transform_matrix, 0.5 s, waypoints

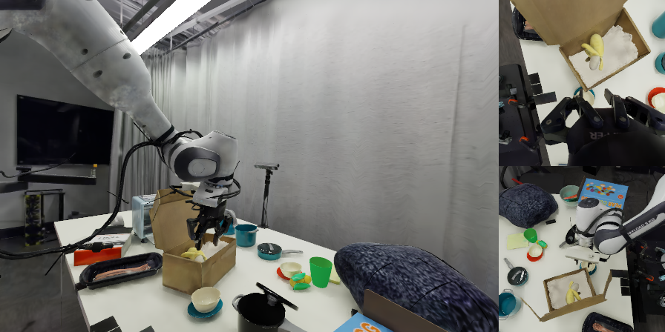R 544 106 170, 4 26 -96, 98 -18 -1, 54. Camera 182 -407 444, 72 69 -4, 69 -72 4
matrix: 0.180 0.983 0.042 0.544 0.947 -0.184 0.262 0.106 0.265 -0.008 -0.964 0.170; gripper: 0.054

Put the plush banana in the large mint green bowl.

matrix: 0.238 0.965 -0.112 0.587 0.959 -0.215 0.184 0.161 0.153 -0.151 -0.976 0.163; gripper: 0.076
